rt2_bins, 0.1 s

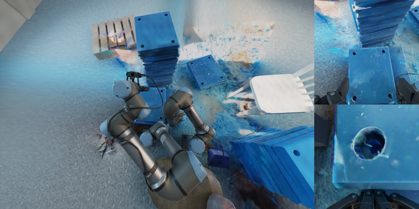R 242 49 82, -33 32 -89, 94 4 -34, 1. L 370 272 727, 49 3 -87, 2 -100 -2, 88. Camera 75 74 1317, 29 9 -95, 12 -99 -6

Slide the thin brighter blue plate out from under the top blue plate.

0 127 131 128 128 128 126 255 128 128 128 128 128 128 0
